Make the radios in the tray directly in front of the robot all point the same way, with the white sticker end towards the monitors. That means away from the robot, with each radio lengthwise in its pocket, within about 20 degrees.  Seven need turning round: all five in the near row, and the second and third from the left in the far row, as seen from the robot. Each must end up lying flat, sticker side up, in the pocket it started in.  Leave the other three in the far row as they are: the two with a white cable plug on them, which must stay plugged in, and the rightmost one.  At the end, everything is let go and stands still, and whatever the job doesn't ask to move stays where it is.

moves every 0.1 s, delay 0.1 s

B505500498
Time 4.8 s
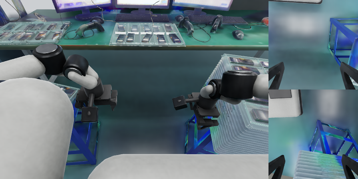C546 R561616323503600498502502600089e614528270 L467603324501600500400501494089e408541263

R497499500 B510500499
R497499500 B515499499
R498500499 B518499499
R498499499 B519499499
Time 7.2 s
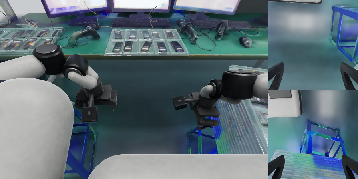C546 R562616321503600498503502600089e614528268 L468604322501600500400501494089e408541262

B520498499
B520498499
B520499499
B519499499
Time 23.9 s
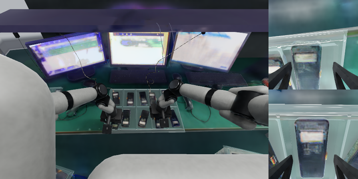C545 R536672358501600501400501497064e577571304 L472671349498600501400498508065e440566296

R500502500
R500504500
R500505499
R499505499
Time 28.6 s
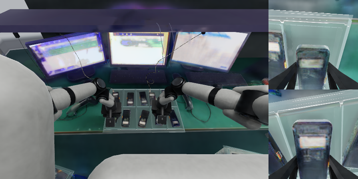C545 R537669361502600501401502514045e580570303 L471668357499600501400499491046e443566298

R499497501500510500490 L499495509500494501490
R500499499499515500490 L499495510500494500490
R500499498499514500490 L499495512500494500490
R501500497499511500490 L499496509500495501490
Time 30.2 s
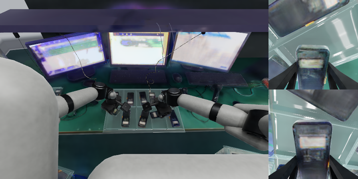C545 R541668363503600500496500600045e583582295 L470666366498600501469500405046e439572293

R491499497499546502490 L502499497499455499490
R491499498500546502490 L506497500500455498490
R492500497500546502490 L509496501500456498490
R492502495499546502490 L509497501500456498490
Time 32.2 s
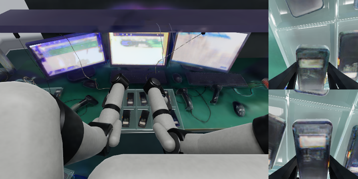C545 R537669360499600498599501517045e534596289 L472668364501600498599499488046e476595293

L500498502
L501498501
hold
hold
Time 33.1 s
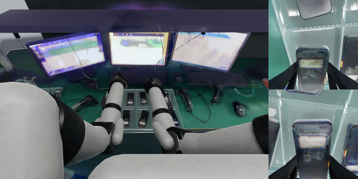C545 R540669359502600497599499512045e532595290 L469667366500600501600500496046e479594294

R492503499501509502490 L512517496
R493500502501506502490 L506511498
R495502503 L500506499e508493504
R496506502 L500505499
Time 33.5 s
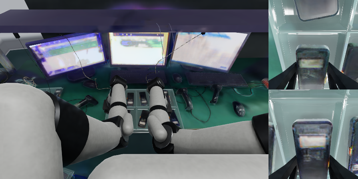C545 R538672358501600498600499502045e526591290 L471673365500600500600500501046e487592296

R497506502e505500502 L503502501
R495505502e507501502 L503503501
R500503502 L503503501
R500502502 L503503501
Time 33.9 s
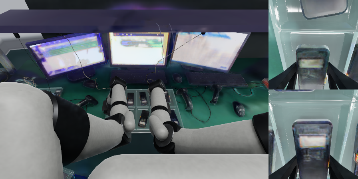C545 R538675359500600498600500502045e527591291 L470674365499600500600501502046e488591297

R498503501 L502501499
R497504501 L502502499
R496502503 Le505495502
R496502502e505501500 Le505495502
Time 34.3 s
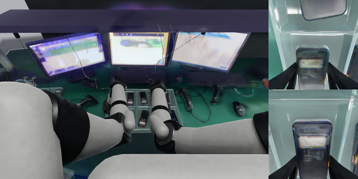C545 R539676359501600498600499502045e528591292 L470674365499600500600501502046e488590297

R496501501e505503499 L503500500
R498501499 L502500499
L502501498
L502500499
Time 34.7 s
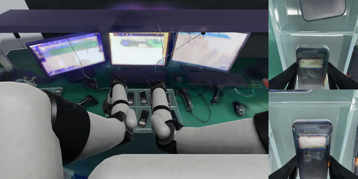C545 R538676359500600498600500502045e529591292 L470674366499600501600501501046e490590298

L502500499
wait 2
R499500499500500501514 L501500499500500499514
R499500500500500501508 L500500499500500499507
R498501499500500501507 L500500499500500500506
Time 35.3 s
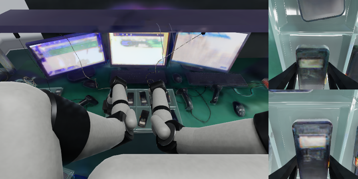C546 R536674356500600498600500501049e527589288 L469672363500600500600500500049e487587294

R499498501 L498498500
L498497502
L498498500
R501490501 L498490501
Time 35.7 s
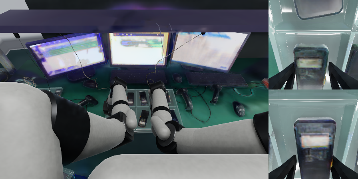C546 R536675355499600498600501501052e527590287 L470673362501600500600499500052e487588294

R501482501 L498482500
R503481501500492499500 L500481500500508500500
R504484500500484499500 L497486498499516500500
R510494497499468497500 L493496494498531501500e459520479
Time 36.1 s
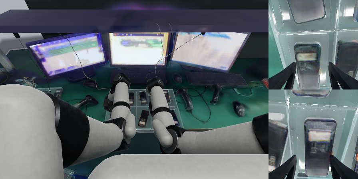C546 R533668356497600499599503511052e532593286 L472665364502600502600498491052e483591291

R514500498500454496500 L487501494499543503500e451520474
R519501499501449495500 L490504493499549502500
R520501500500450497500 L490504493499549502500
R513499501500450498500 L492503495499550501500
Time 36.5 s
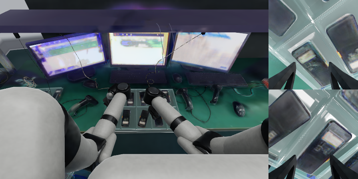C546 R534668356499600498572502569052e556597283 L471664364500600501575500434052e466598282

R507497501501449499500 L496502495499550501500e451490487
R506498500501449499500 L496501495499549501500e452483494
R508499500500449499500e541475506 L492500498500550502500
R506499501500449499500e535470512 L492493505502549501500
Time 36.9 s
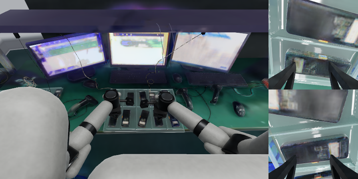C546 R535668357500600498504502600052e574593281 L472668360501600497509497400052e448595277

R508494507503449499500 L494493505502549501500
R507496506502450499500 L496498501500550501500
R506499503501450499500 L496498501500549500500
R503498502501449500500 L497495504501549500500
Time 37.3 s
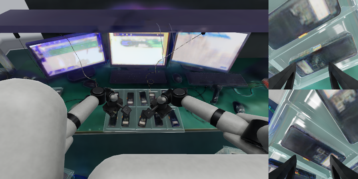C546 R535668357501600499433502575052e583583287 L470667360499600498439498420052e440586282

R501496505502449500500 L497493506502550501500
R513493507502463500500 L514492502501537500500
R525491505501476500500 L531490498501524499500
R534494504501481500500 L537493494501519499500
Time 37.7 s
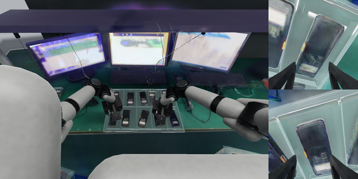C546 R537667357500600500402500521052e581575294 L471666360498600500405498468052e442578291

R536498502501484499500 L530496493500517500500
R526498502500489499500 L521496496501513500500
R518498501500491500500e500490504 L518496499501510499500
R514498502501492501500 L515498497500509500500
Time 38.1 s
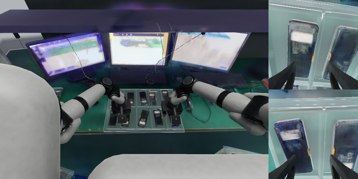C546 R549667357501600500400501500052e582571296 L482666357499600500401499489052e446578293

R513498502501492500500 L513498498500508500500
R513500501500494499500 L512498498501507500500
R511500500499496500500 L508498499501505500500
R507499500500496500500 L506499498500504500500
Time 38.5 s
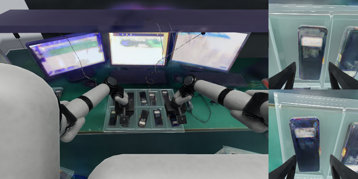C546 R554667357501600501400501490052e582569297 L487666356498600500400498499052e448578294

R504498502501497500500 L507498499500504500500
R504497502500497500500 L506498500500504500500
R503500501 L502500500
R501502501 L500502501
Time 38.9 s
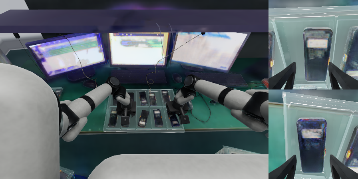C546 R557667357501600501401501486052e582569297 L489666355499600500400499504052e450578294

R498504500 L500503501
R498502501 L501501500
hold
hold
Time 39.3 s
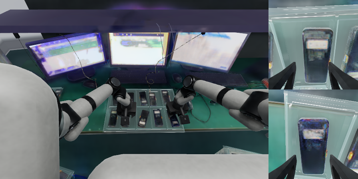C546 R556668357502600501401502485052e581569298 L489667355498600500400498504052e450578295

hold
hold
hold
hold
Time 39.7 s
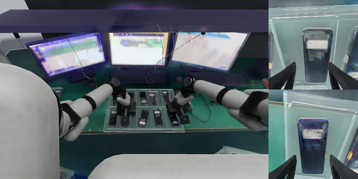C546 R556668357501600501401501485052e581569298 L489667355498600500400498504052e450578295

hold
hold
R500502500501501501510 L500502501500501500521
R500504500501501501510 L500505501500501500521
R500507499500501500506 L500506501500501500512
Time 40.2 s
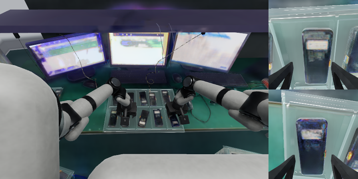C546 R556669357500600501401501486058e580569298 L489668355499600500400498505066e451578295

R500506501 L501506501
R498504501 L500504501
R497503501
R499503501 L500499502
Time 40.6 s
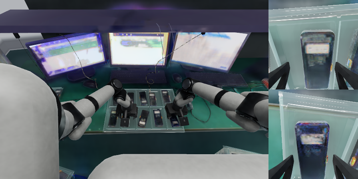C546 R556671357501600500401501486061e579570298 L489670355498600500400498507072e453579295

R500504500 L500499502
R499505500 L499499502
R499505501
R499502501
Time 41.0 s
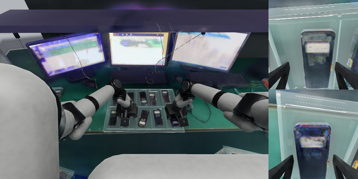C546 R556673357501600500401501487061e577571298 L489670356499600501400499506072e453579296

hold
R499499501
R499499501
R499498501
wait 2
L500499500500499500491
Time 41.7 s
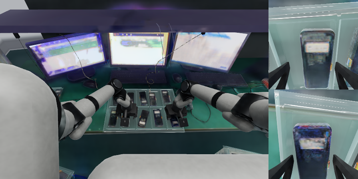C546 R556674357501600501401501487061e577572298 L489670356498600501400498506072e453579296

L500499500501499500491
L500499499500500500494
hold
hold
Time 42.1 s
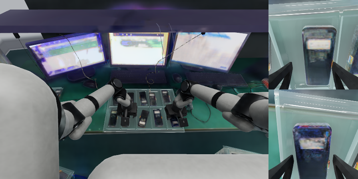C546 R556674357501600501401501487061e577572298 L489670356499600501400499506063e453579296

hold
L501501500
L501502500
hold
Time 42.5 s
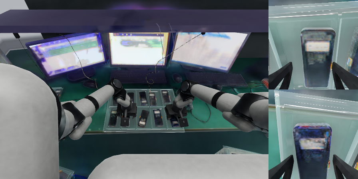C546 R556674357501600501401501487061e577571298 L489670356498600501400498506063e453579296

hold
hold
hold
L500500501501500500486
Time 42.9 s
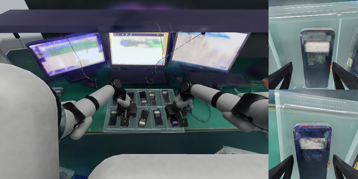C546 R556674357501600501401501487061e577571298 L489670356498600501400498506063e453579296

L500500501501500500486
L500500500500500500493
hold
hold
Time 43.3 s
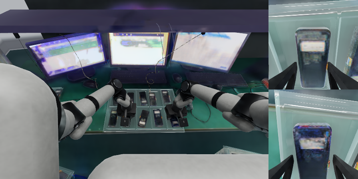C546 R556674357501600501401501487061e577571298 L489670356498600501400498506048e453579296

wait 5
L500502500
L500504500
L500504500
L500503500
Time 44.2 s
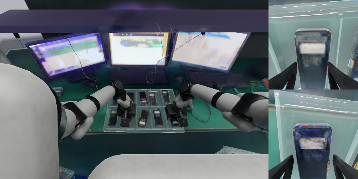C546 R556674357501600501401501487061e577571298 L489672356498600501400498506048e454579296

hold
hold
L499499502
hold
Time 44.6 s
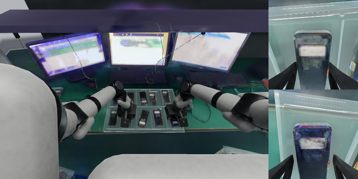C546 R556674357501600501401501487061e577571298 L489672356498600501400498507048e455579296

hold
hold
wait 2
R500500500500500500460 L500499500500500500460
R500500500500500500460 L500499500500500500460
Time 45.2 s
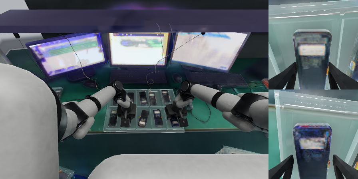C546 R556674357501600501401501487054e577571298 L489672356498600501400498506047e455579296

R500499500500500500460 L500499500500500500460
R500499500500500500460 L500499500500500500460
R500499500500500500460 L500499500500500500460
R500499500500500500460
